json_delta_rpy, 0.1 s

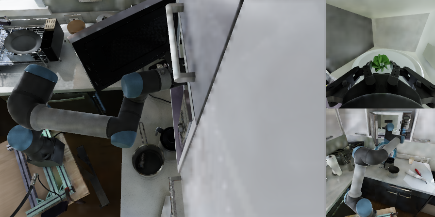R 868 62 603, 90 35 -26, 36 -93 0, 56. Camera 686 -410 1238, 3 45 -89, 100 -7 0

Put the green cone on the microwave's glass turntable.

{"arm": {"position": {"x": 0.6, "y": 0.5, "z": -0.4}, "grip": 0.25}}
